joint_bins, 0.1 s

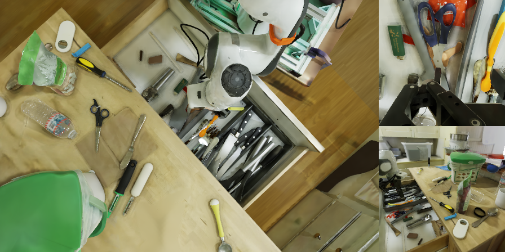R joints 14 5 -15 -162 -32 172 39, 378 18 -82, 10 -9 -99, 15 99 -7, 69. Camera 495 23 771, -3 -2 -100, -53 85 0

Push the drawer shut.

131 125 134 128 123 123 142 201
